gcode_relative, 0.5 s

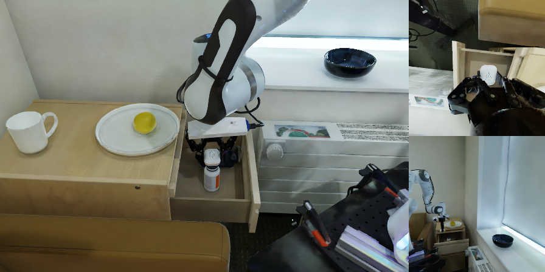R 464 205 223, -4 -2 -100, 50 87 -4, 45. Camera -71 564 829, 66 -41 -64, -53 -85 0

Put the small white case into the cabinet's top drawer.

G91 G1 X-1.4 Y-3.3 Z-54.5 A0.0 B0.1 C-0.7 S4.8
